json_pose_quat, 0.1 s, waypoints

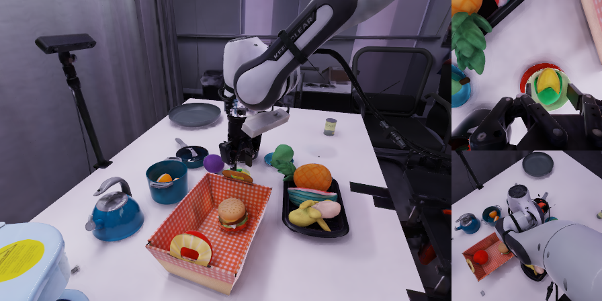R 656 -113 73, -3 2 -100, 53 85 0, 57. Camera 505 507 494, 26 -83 -50, -95 -30 -1
{"arm": {"position": [0.656, -0.113, 0.073], "rotation": [0.017, -0.275, -0.961, -0.003], "gripper": 0.057}}

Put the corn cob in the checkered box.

{"arm": {"position": [0.671, -0.117, 0.046], "rotation": [0.003, -0.260, -0.966, 0.000]}}
